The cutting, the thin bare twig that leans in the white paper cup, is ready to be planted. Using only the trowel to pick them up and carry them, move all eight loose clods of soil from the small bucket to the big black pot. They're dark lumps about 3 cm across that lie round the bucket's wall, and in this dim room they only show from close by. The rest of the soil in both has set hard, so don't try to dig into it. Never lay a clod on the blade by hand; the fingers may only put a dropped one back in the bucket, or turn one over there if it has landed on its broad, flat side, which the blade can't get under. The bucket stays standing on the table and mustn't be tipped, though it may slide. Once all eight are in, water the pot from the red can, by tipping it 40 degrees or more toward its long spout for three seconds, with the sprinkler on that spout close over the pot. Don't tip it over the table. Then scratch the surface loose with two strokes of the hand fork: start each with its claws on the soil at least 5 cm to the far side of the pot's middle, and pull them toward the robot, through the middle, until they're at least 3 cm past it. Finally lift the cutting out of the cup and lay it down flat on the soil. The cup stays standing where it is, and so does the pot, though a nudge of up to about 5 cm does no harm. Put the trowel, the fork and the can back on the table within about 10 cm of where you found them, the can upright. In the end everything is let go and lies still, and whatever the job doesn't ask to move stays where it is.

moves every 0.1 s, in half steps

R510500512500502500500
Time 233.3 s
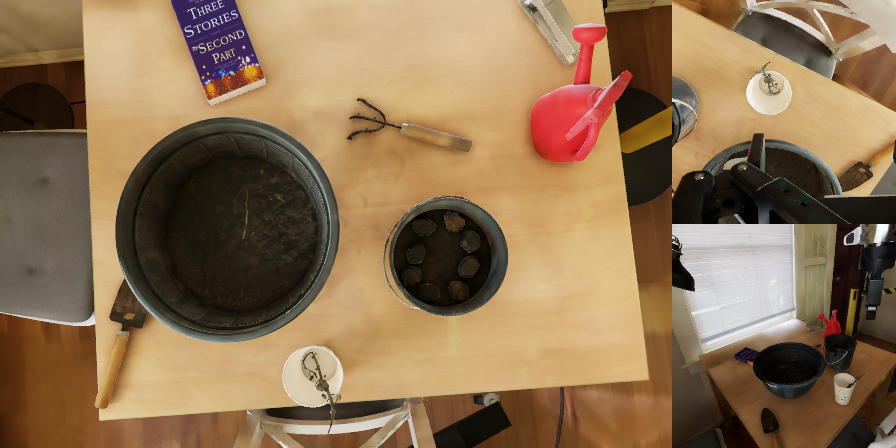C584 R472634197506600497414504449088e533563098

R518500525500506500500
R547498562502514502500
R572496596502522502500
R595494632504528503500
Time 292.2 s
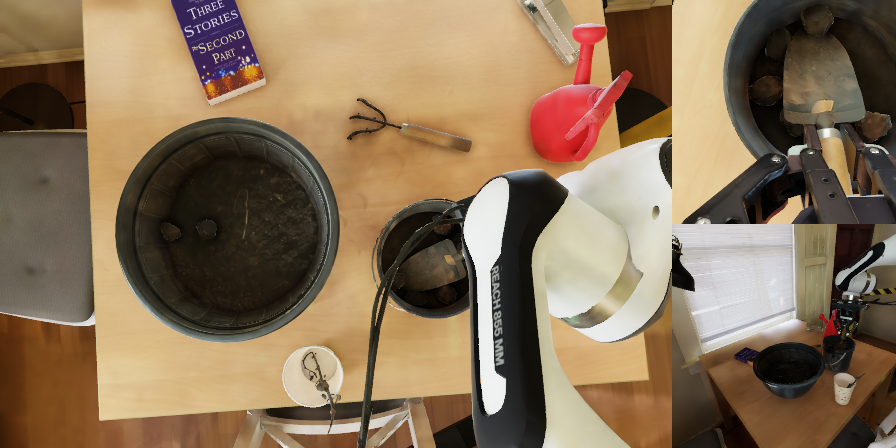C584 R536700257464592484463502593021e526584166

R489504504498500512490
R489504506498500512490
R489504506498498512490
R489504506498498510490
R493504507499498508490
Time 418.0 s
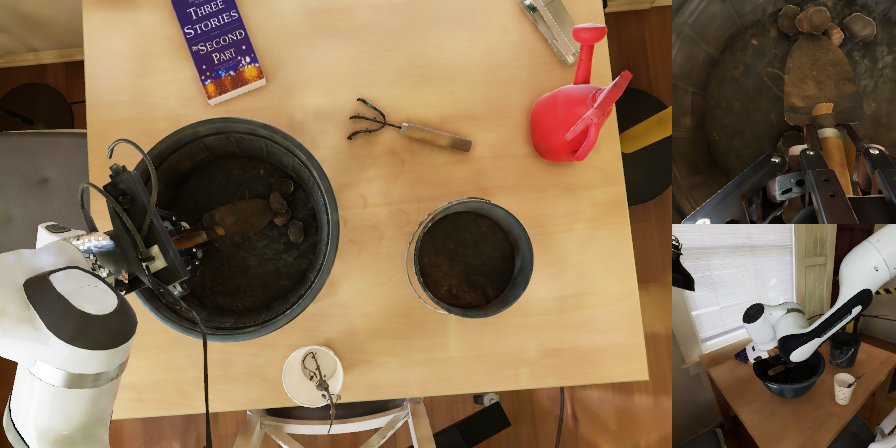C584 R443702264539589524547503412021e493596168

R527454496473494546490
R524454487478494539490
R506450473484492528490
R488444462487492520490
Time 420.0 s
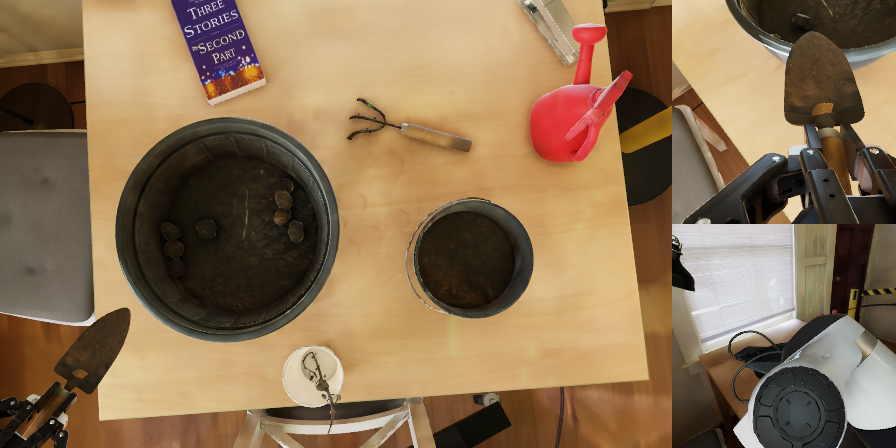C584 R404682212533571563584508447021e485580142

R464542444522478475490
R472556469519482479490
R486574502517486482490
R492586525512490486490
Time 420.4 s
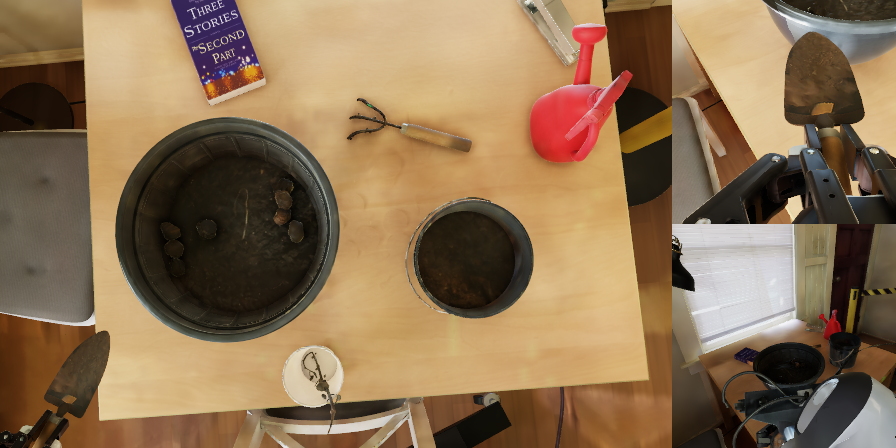C584 R399691204532562571590504456021e478585142

R502606555510496489490
R507620576507498493490
R507634586505498497490
R507642590
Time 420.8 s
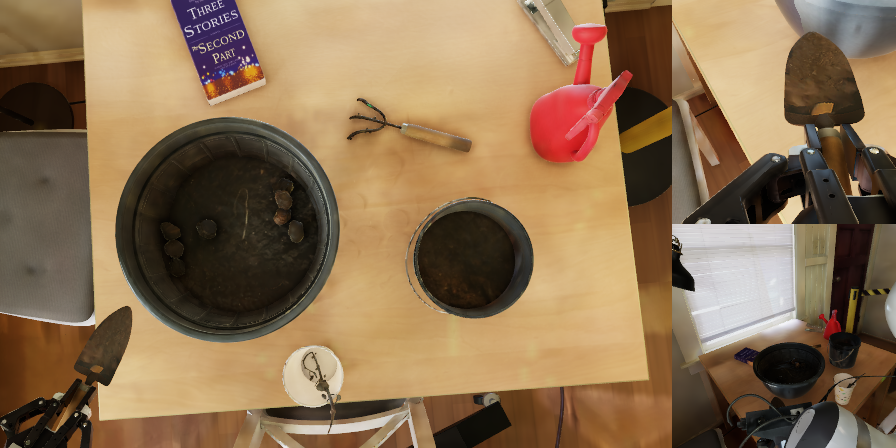C584 R401708212533559573590502457021e472595147

R504628580
R502610569e465576531
R497586558e470566522
R494570550
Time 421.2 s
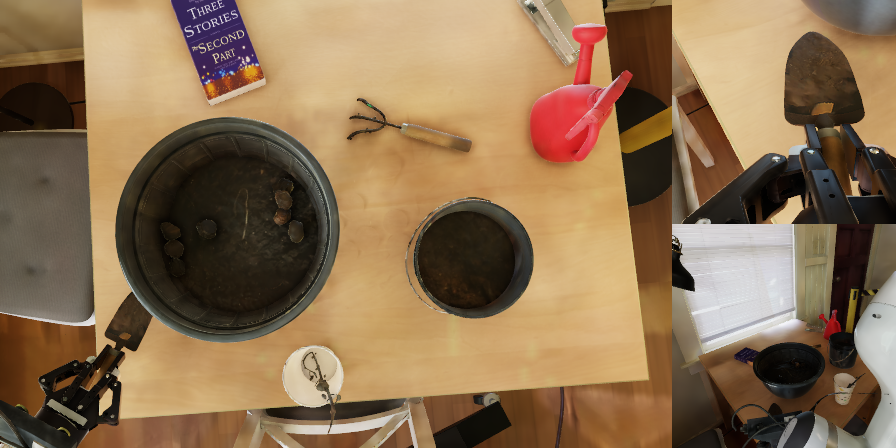C584 R403725221534560573590502456021e468605153

R492552537
R492540527
R491532519
R492526515
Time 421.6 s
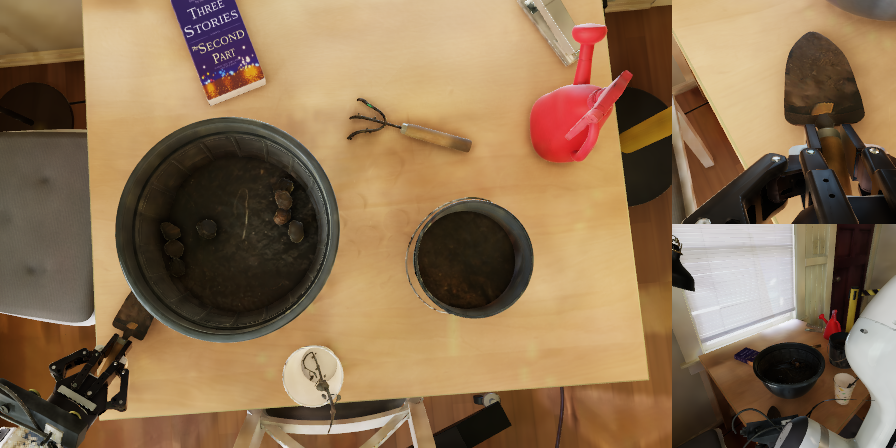C584 R403732224534560572590502456021e466611155

R494518513
R496510512
R496504512
R498500512
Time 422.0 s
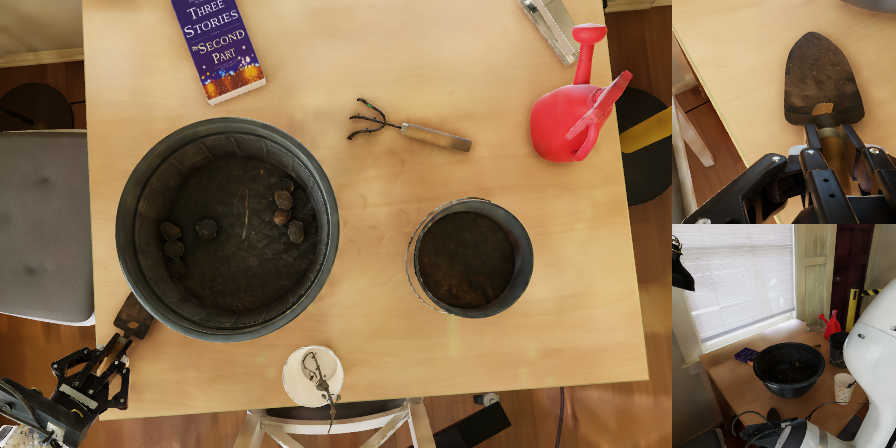C584 R402733224534560573590502456021e465612155

R498500512
R498500512
R500502510502496498524
R501502506502498498524
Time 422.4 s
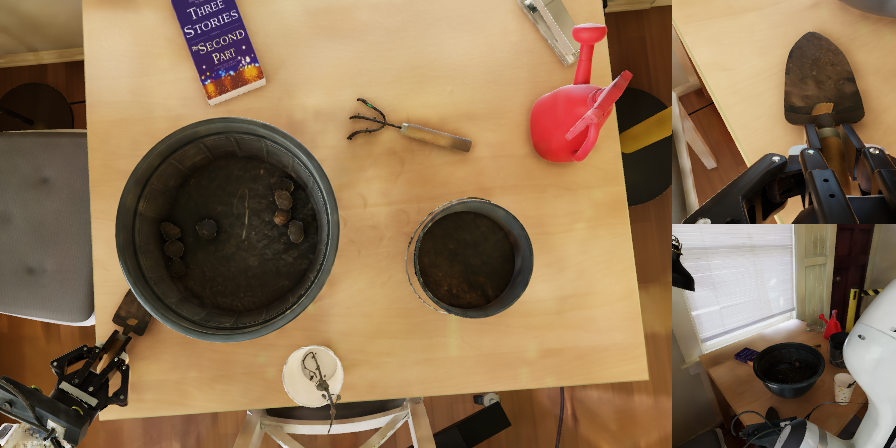C584 R402733225533559574591502458025e465612155

R500502502502500500524
R500502498500500500515
R500502498500500500505
hold
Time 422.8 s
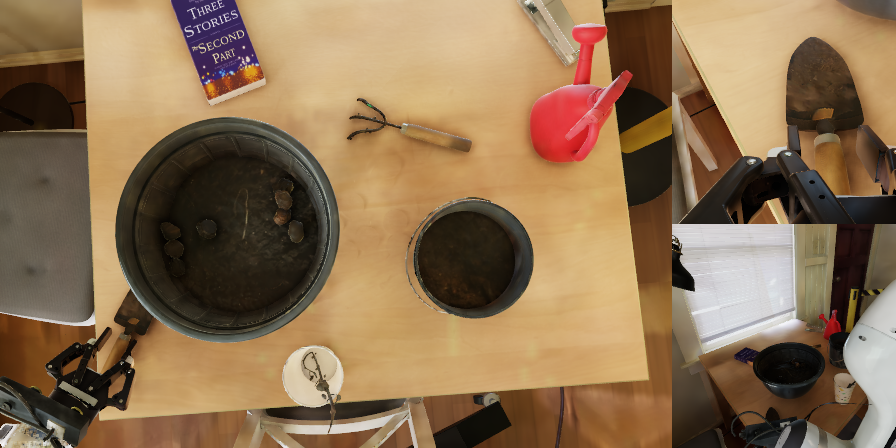C584 R402733225533558574591502458045e465612154

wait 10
R500486500
R500472500
R500432500
R502392498
R505348495
R514322486
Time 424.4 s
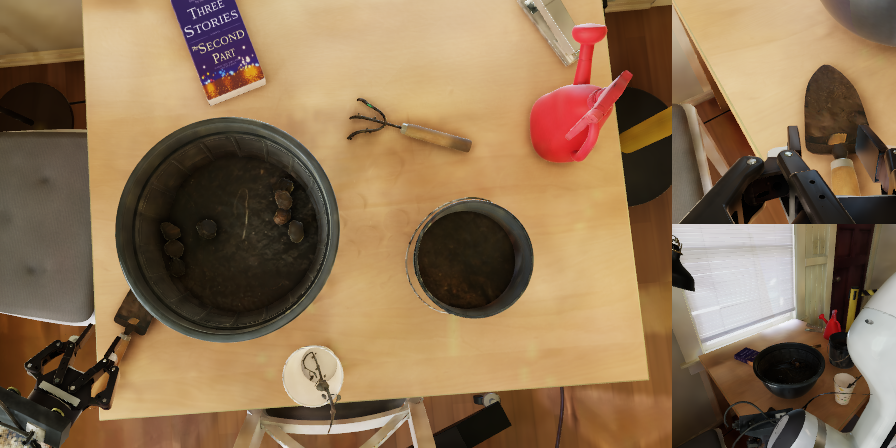C584 R398721228531558576591506459044e467606153

R531316482495502493500
R543324480495504493500
R567350488495504491500
R584376495495506491500
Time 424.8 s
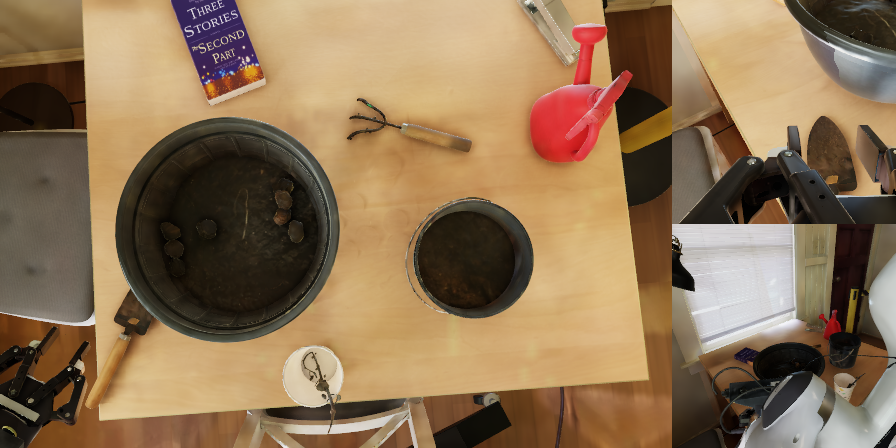C584 R399696229531557576591507458044e475593149

R611408505496508489500
R627430513496510489500
R652456523496512489500
R667474532496514489500
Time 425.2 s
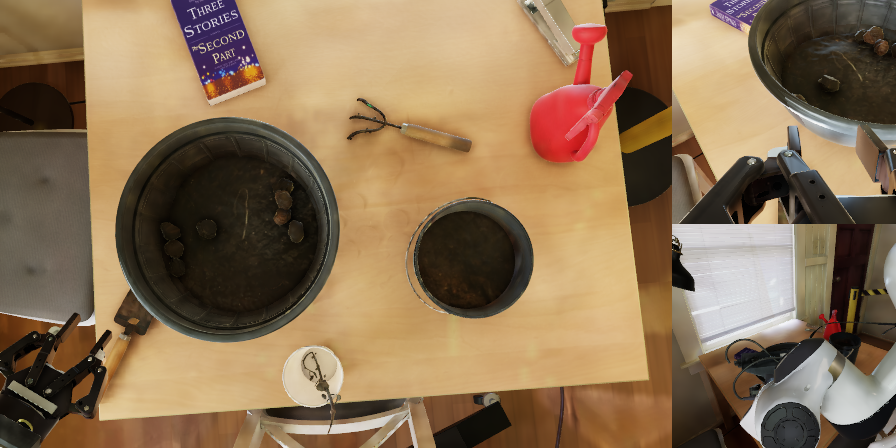C584 R414686235537555575588505453044e483585147

R678486537495514491506
R682492542495512491506
R681490544497512493506
R677488545499510494500
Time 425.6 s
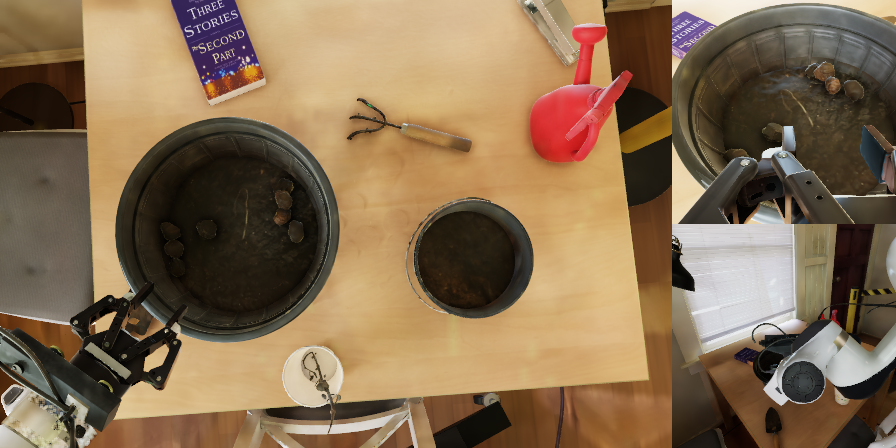C584 R440687245546554570584501445051e491580148

R675488545501510494500
R671488544501510494500
R669488544503512494500
R667488544503512496500
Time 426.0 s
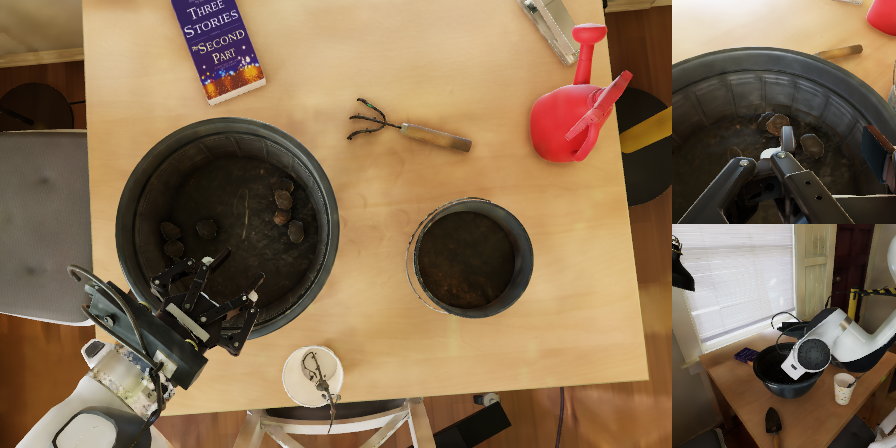C584 R465686256553552568579499439052e499577149

R665490543503512496505
R665490545503512496505
R663490547505510497500
R661490547505510497500
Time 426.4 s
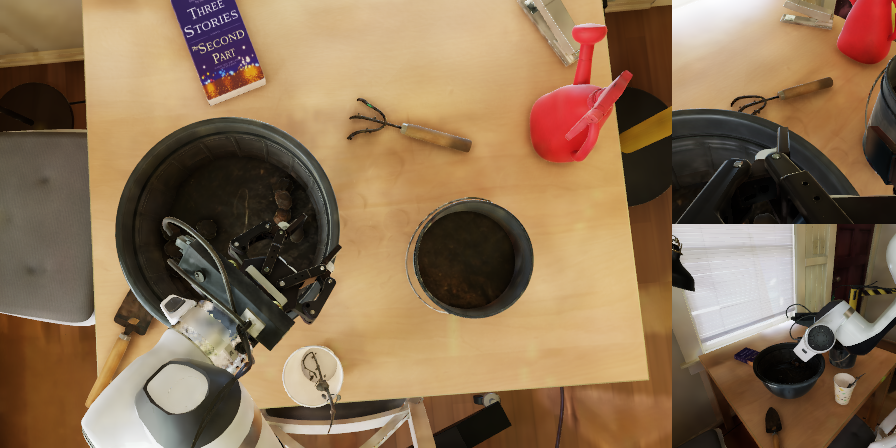C584 R490686266559549565575498434057e505576151

R661492547507510495500
R659492548507512495500
R656494550507512495500
R654500554507512495500
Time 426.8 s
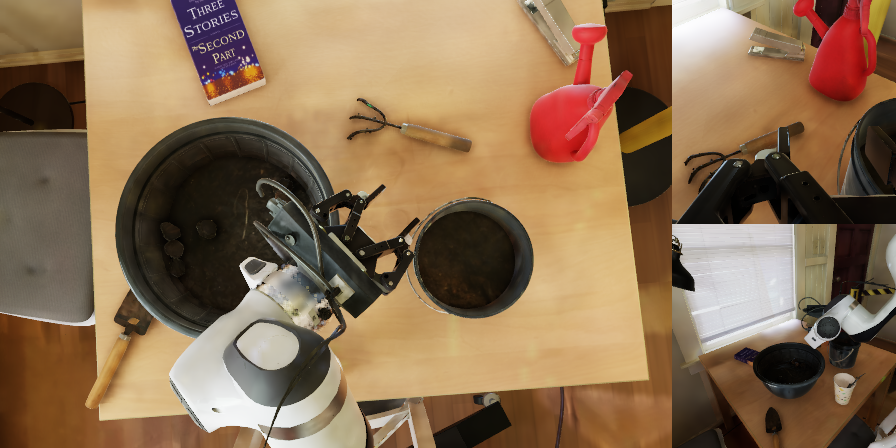C584 R516685274565544562570498429057e510576154

R650502561507512495500
R649504569507512495500
R648504575507512495500
R650506577507510495500
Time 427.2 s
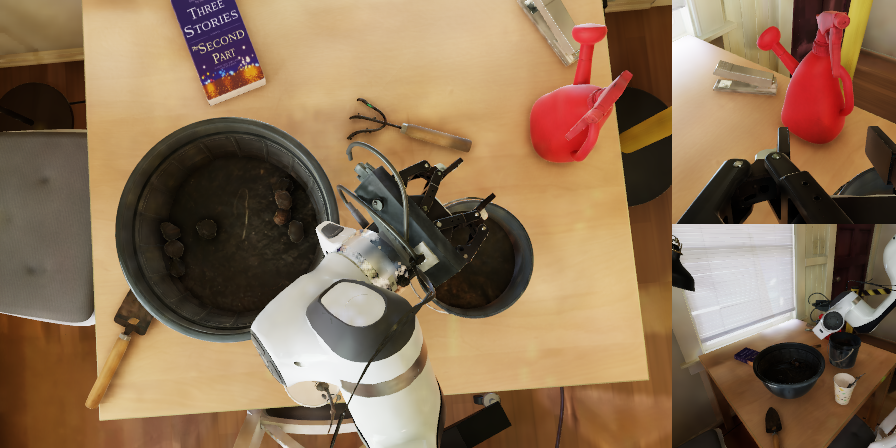C584 R540684283570540559565498424057e515579159

R644508579507510497500
R640510578507510497500
R616518574505508497500
R595528569505504497500
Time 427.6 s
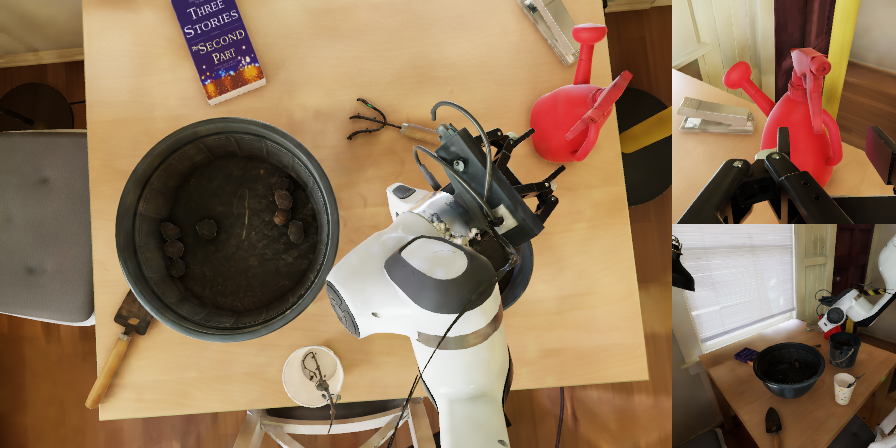C584 R562685292574537556560499420057e519584167

R562532558
R537532546
R517520533
R505510523
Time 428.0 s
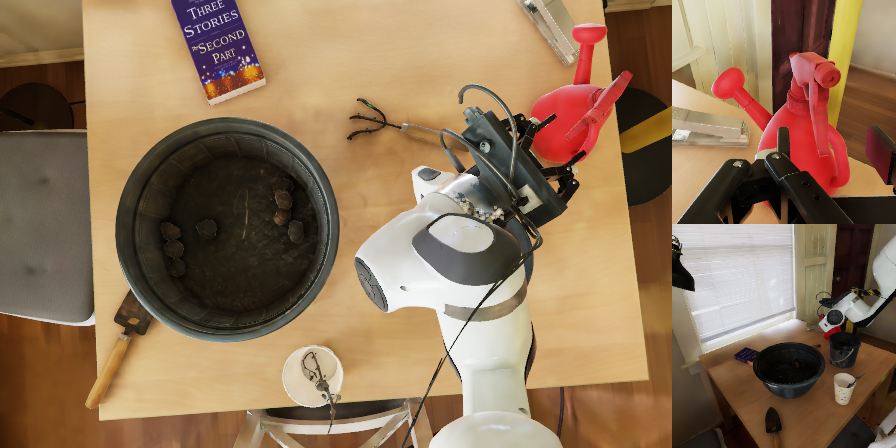C584 R568689297575536555560499420057e521589172

R500502516
R500498512
R501498508
R501500506
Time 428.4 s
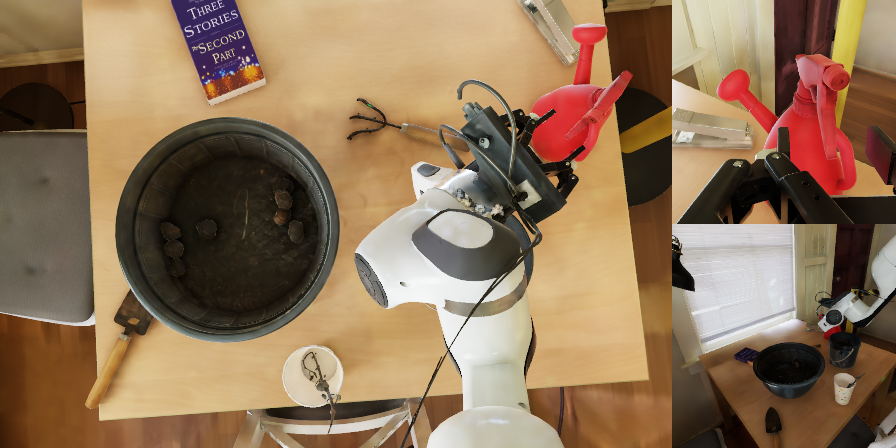C584 R568689298575535556560499420057e521590173

R502502502
hold
hold
hold
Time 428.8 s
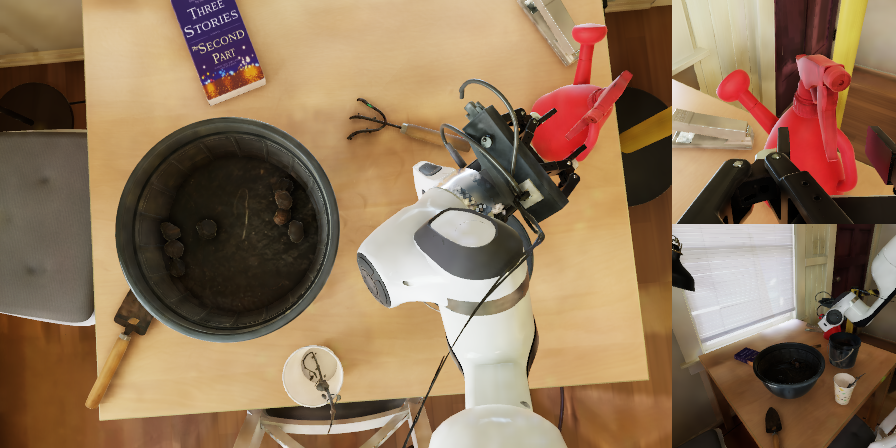C584 R569689298575535556560500420057e521591173

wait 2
R507504509
R515508519500502500500
R539518536
R557528551500504500500
R564534556
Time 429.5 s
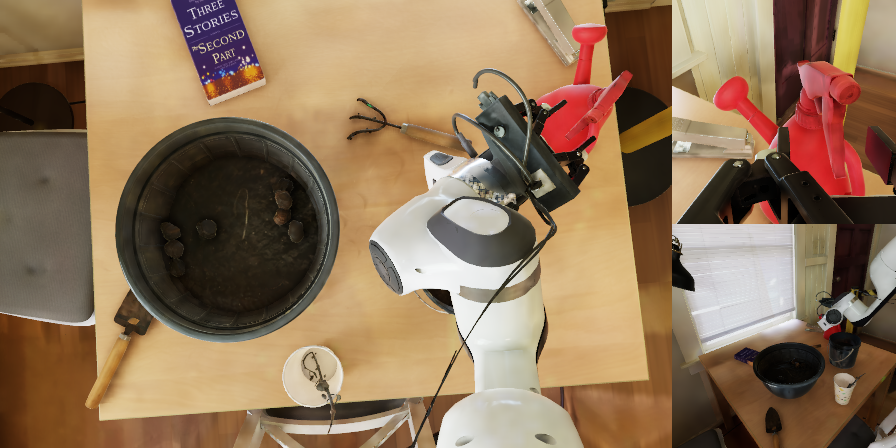C584 R574691302575535556559501419057e523594176

R566536559
R551530550
R536524542
R523516532
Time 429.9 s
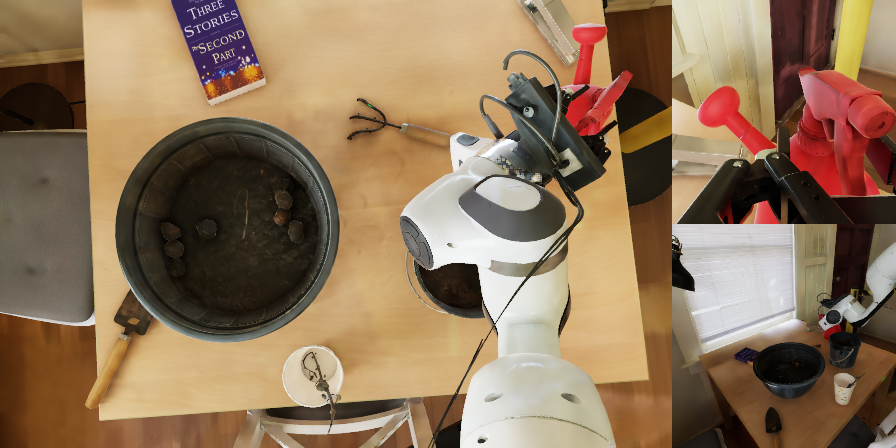C584 R582696308576535555559502419057e527601181

R516510525
R509504518
R504502511
R501500506
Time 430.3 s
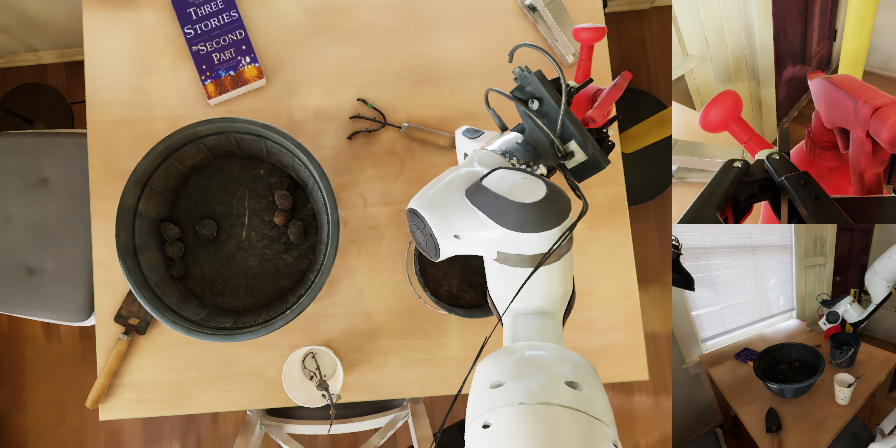C584 R584697311575535556559502419057e528604182

hold
hold
hold
R500500498496502499460
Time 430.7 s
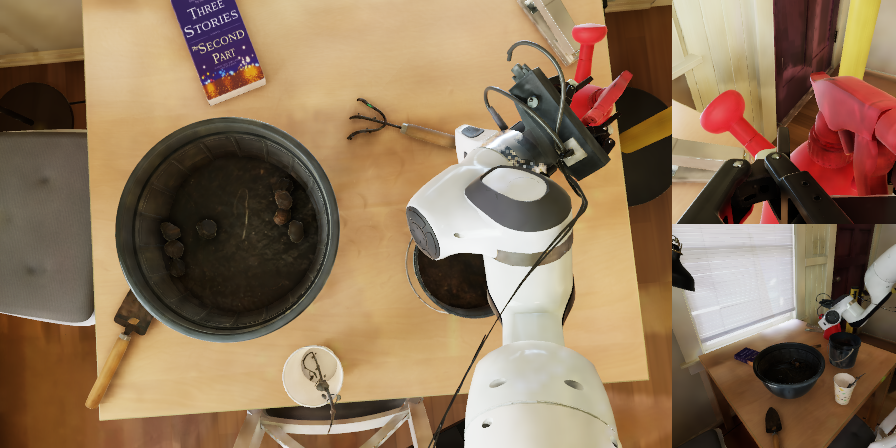C584 R584696311575535556559501419055e528604183

R502502498496502501460
R500502498498502502460
R500500500498500500460
R500500500500500500467
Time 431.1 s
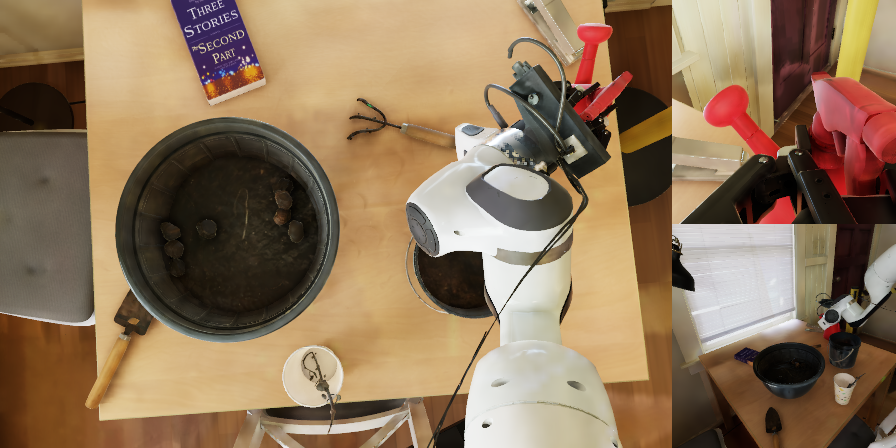C584 R584696311576536555559500419033e528604183

R502500500500500500468
R502500500500500500468
R500500500500500500468
R500502500
R500500500
hold
R500502500
R500502500
R500502500
R500502500
R500500500
R500486498
R500472498
R500428498
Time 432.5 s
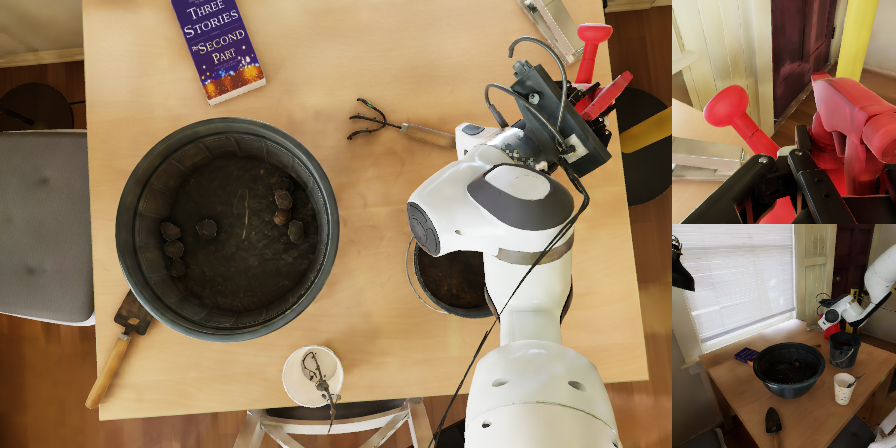C584 R584696311576536554559500419033e528604182

R500384498
R500332498
R501288496
R500276490
